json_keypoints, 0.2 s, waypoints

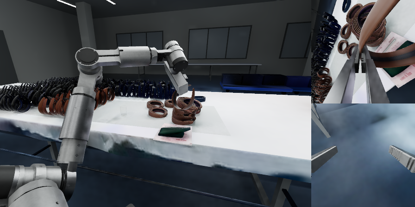R 656 -397 -271, 75 -1 -66, 1 -100 3, 92. L 725 526 252, 63 40 -67, -21 -74 -64, 4. Base. Head 47 19. Camera 111 35 437, 64 70 -31, 73 -68 -2
{"right": {"points": [566.0, -395.7, -191.8, 655.7, -341.2, -272.5, 656.6, -453.2, -269.3]}, "left": {"points": [649.5, 477.9, 332.8, 722.1, 517.3, 244.9, 726.9, 534.9, 260.0]}, "base": [0.0, 0.0, 0.000], "head": [0.816, 0.333]}

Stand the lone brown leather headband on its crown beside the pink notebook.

{"right": {"points": [566.3, -395.8, -191.3, 656.2, -341.4, -271.9, 657.0, -453.3, -268.7]}, "left": {"points": [729.6, 372.3, 259.5, 817.8, 400.1, 182.4, 814.5, 419.0, 188.1]}, "base": [0.0, 0.0, -0.001], "head": [0.813, 0.333]}
